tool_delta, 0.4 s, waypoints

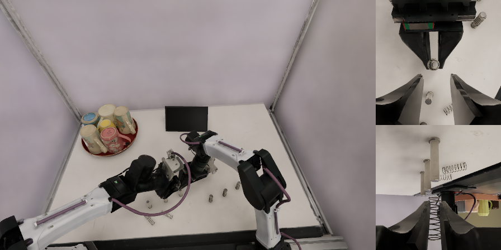R -50 767 350, -40 87 -28, 55 -2 -83, 14. L -73 715 331, 68 60 41, 53 -3 -85, 36. Camera 859, -2 75 66, 100 3 0

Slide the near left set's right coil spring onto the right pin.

R500499499500500500486 L514494511504506500501
